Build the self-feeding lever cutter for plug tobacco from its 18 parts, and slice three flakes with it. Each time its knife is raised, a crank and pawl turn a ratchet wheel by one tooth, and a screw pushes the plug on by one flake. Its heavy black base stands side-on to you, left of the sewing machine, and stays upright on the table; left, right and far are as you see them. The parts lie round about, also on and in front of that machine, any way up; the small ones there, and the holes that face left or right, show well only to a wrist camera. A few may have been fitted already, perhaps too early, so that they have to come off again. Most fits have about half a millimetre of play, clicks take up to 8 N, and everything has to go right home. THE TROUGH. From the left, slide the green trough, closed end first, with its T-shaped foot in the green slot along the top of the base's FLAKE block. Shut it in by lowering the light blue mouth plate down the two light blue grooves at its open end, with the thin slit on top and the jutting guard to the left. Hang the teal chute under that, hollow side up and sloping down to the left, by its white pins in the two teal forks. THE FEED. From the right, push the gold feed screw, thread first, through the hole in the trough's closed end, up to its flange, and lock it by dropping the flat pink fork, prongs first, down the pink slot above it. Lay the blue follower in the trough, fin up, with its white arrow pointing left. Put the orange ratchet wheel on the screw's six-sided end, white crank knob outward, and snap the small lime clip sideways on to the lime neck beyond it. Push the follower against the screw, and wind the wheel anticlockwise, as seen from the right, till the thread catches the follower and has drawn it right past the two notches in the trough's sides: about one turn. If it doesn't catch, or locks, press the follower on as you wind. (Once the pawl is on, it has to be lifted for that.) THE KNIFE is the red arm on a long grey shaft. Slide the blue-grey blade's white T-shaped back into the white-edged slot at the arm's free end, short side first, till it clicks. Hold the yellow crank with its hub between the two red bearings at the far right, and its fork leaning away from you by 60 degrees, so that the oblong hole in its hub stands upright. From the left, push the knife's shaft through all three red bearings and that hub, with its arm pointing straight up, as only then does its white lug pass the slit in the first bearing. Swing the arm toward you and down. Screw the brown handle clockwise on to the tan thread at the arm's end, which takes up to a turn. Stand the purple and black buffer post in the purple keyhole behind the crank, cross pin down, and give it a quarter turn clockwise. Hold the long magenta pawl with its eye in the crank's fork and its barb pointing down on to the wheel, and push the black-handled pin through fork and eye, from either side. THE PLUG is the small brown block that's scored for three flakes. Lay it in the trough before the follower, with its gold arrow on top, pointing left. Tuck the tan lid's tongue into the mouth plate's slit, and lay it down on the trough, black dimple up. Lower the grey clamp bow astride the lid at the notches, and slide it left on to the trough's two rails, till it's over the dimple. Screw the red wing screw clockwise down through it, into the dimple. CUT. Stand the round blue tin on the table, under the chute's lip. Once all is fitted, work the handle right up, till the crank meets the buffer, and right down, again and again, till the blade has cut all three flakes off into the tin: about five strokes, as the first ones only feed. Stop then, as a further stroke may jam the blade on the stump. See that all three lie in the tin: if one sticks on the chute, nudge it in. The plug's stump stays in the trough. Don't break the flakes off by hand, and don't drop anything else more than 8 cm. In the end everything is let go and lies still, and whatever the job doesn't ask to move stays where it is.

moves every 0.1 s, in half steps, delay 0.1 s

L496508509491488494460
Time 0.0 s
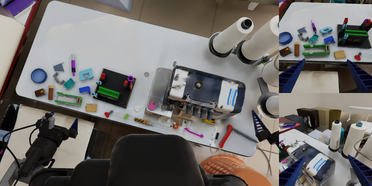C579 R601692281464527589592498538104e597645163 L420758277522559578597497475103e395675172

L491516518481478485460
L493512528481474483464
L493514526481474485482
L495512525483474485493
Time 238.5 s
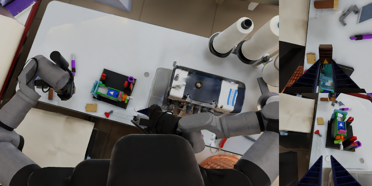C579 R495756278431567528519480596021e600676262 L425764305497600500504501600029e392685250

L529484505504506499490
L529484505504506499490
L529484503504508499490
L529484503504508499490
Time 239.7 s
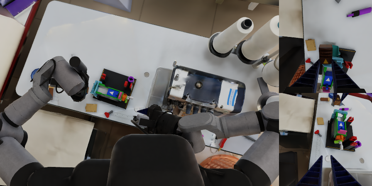C579 R495756278431567528519480596021e600676262 L442758304498600504516496599029e395685255

L529486503504506499490e505488515
L527486503504506499490e503484516
L527488503506506499490
L529490505506506499490
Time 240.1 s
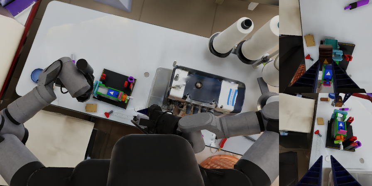C579 R495756278431567528519480596021e600676262 L446757303498600506519495598029e396684257

L531492504506508499490
L529492505504506499490
L525494503504504499490
L523494504504504499490
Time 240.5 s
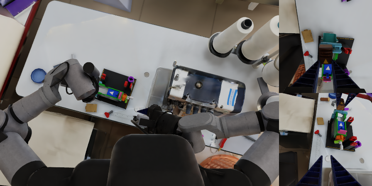C579 R495756278431567528519480596021e600676262 L451756303499600508523492597029e398684258

L521494504504504499490e502488512
L519492505504504499490e503484514
L515492505504504499490
L515494503504504499490
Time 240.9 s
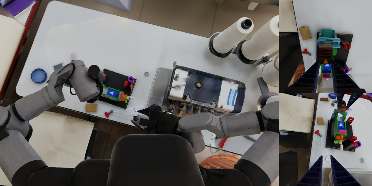C579 R495756278431567528519480596021e600676262 L455756303499600510525491596029e400684260

L517494505
L515494505
L509496506504504499490
L503500507
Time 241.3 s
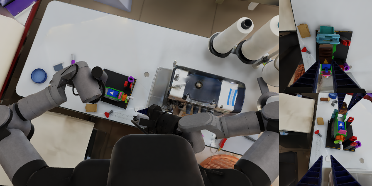C579 R495756278431567528519480596021e600676262 L457756303499599511527489596029e401684261

L505502505
L505504505502502500490
L505504505e496492503
L503504506504502497490e496490503
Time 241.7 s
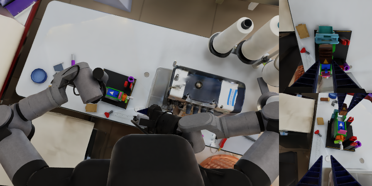C579 R495756278431567528519480596021e600676262 L458757303499599512529489595029e401684261

L501500508
L503500506
L505502503
L505504505502502500490
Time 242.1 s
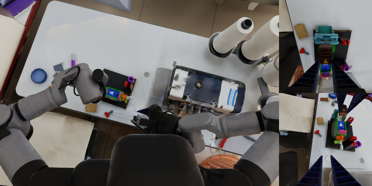C579 R495756278431567528519480596021e600676262 L458758304500599513529487595029e400684261

L503502506
L503502506502502500490
L505502505
L505504503502502500490
